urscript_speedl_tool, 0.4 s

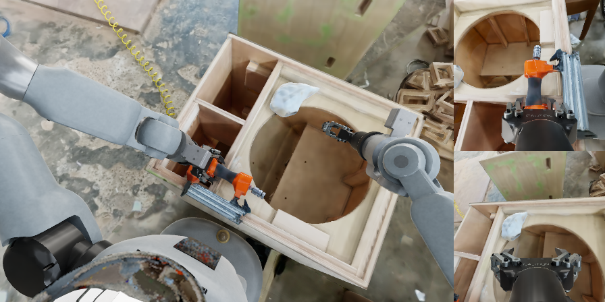R 312 731 292, -5 84 54, 93 24 -29, 100. L -29 833 199, 43 90 -6, -44 15 -89, 56. Camera 1605, -1 95 30, 100 1 0

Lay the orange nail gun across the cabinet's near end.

speedl(in_tool([0.000, 0.000, 0.000, 0.00, 0.00, 0.00]), a=5) # right
rq_move(0) # right
speedl(in_tool([-0.024, -0.010, -0.167, 0.01, 0.01, 0.00]), a=5) # left
rq_move(114) # left
